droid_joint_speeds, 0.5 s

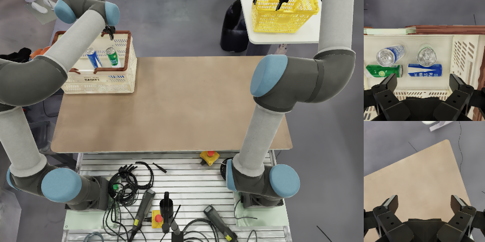R joints -190 -63 45 -72 -90 13, 678 -393 423, -1 1 -100, -40 -92 0, 85. L joints -196 -63 72 -99 -90 -16, 692 343 239, 0 0 -100, -1 -100 0, 85. Camera -149 -22 1045, 43 -1 -90, -2 -100 1

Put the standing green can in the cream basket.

[0.00, 0.00, 0.00, 0.00, 0.00, 0.00, 0.00, 0.04, -0.14, 0.07, 0.07, 0.00, 0.04, 0.00]
